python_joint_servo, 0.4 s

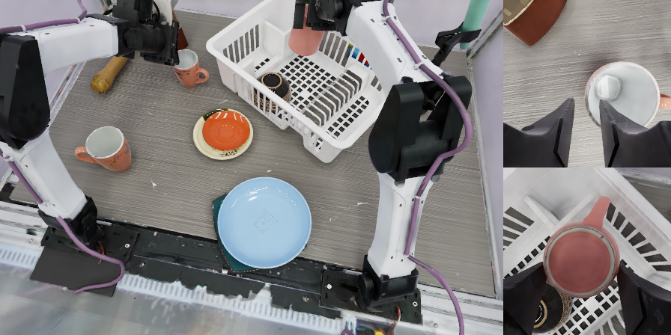R joints 21 125 118 -29 3 7, 559 -92 186, 77 25 -59, 25 -97 -8, 70. L joints -6 105 72 -12 1 -2, 468 248 92, 70 -10 -71, -10 -99 4, 27. Camera -98 -68 715, 43 8 -90, 19 -98 1
right.servo_j([0.368, 2.182, 2.054, -0.505, 0.054, 0.129])
right.gripper.move(0.070)
left.servo_j([-0.109, 1.824, 1.256, -0.218, 0.014, -0.032])
left.gripper.move(0.027)

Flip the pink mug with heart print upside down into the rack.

right.servo_j([0.360, 2.192, 1.811, -0.225, 0.039, 0.135])
right.gripper.move(0.029)
left.servo_j([-0.108, 1.842, 1.244, -0.177, 0.020, -0.037])
left.gripper.move(0.026)
